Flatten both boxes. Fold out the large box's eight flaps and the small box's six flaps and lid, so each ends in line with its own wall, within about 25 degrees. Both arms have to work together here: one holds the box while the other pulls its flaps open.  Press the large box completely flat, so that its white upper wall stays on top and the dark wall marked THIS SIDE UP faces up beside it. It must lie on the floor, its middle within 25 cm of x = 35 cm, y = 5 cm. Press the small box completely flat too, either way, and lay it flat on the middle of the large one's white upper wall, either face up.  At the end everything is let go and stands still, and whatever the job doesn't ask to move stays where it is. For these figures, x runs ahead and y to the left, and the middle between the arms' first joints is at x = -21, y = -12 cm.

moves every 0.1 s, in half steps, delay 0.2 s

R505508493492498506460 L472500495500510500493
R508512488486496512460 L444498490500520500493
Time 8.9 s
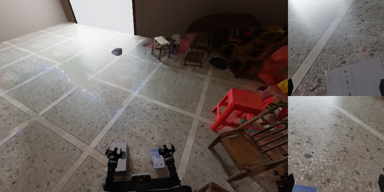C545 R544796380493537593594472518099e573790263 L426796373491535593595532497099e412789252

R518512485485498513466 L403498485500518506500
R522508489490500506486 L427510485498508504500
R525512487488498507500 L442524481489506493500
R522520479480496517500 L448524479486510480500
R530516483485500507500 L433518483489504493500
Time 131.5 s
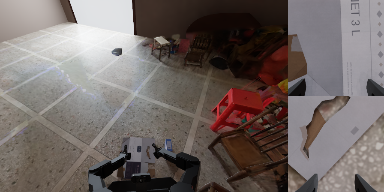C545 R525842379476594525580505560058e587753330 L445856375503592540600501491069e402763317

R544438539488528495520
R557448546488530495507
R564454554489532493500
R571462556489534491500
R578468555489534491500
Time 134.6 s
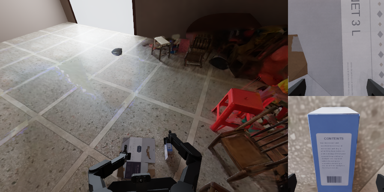C545 R562833397499600500600501499093e587743336 L445856375503592540600501492069e402762317

R502536490
R506526495
R506524500
R500528497
R499526493
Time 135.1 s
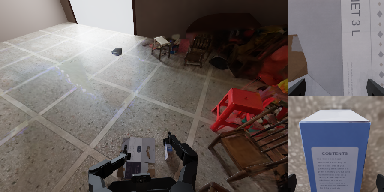C545 R561841397499600500600501498093e582746337 L445856375503592540600501492069e402762317

R502522493
R503520495
R502522496
R500522494
R502516493
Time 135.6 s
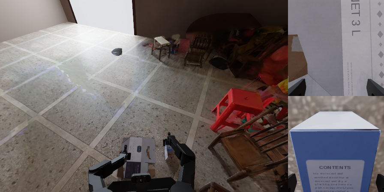C545 R561845397499600500600501498093e578748338 L445856375503592540600501492069e402762317

R502510493
R502506496
R499506496
R499506496
R499504496
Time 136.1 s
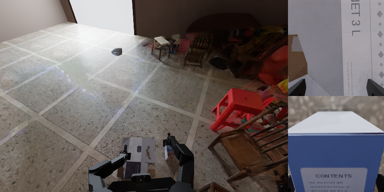C545 R561847397499600500600501498093e577749338 L445856375503592540600501492069e402762317

R499504496
R497502497
R499502498
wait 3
R502500499500498500491
R502500499500498500491
R502500499502500499482
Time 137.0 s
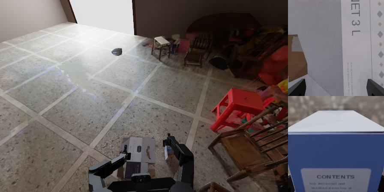C545 R561847396499600500600501498090e577749338 L445856375503592540600501492069e402762317

R504500499502500499482
R502500499500498500482
R506498500500500500482
R507498502500502500482
R504498502500500500491
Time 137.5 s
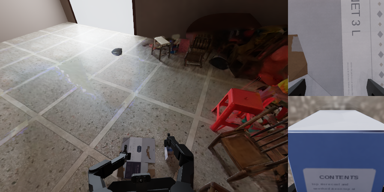C545 R561848396499600500600501499062e577750338 L445856375503592540600501492069e402762317

R501498502500500500491
R501498502500500500491
hold
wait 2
R498468501506496498490 L500500500499500498521
R496438501512492495490 L500500500500500500521
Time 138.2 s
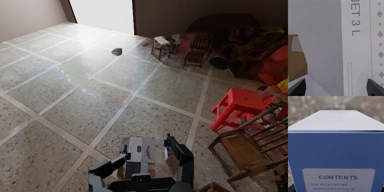C545 R560848396499600500600501499062e579749338 L445856375503592540600501492069e402762317

R493420504515486496490 L498500501500500500511
R488442505510488499490
R475436513513486500490
R479424512519484495490
R483414511522482495490
